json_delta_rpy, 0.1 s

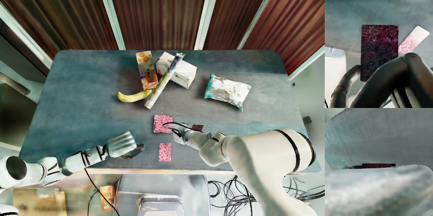R 406 -155 81, -4 -61 -79, 29 75 -60, 55, tips -23 88 134, -31 133 144, -30 81 87, -46 85 74, -65 86 72. L 335 99 91, -25 -41 -88, 46 -85 27, 54, tips 6 87 136, 19 133 146, 23 83 92, 38 90 76, 56 92 67. Camera 194 -30 854, 42 1 -91, -2 -100 -2

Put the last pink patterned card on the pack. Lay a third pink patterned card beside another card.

{"right": {"position": {"x": 8.2, "y": 19.4, "z": -4.4}, "rotation": {"roll": 3.1, "pitch": -2.2, "yaw": 0.8}, "grip": 0.43}, "left": {"position": {"x": -0.1, "y": 4.1, "z": -0.9}, "rotation": {"roll": 1.0, "pitch": -1.9, "yaw": -0.8}, "grip": 0.43}}
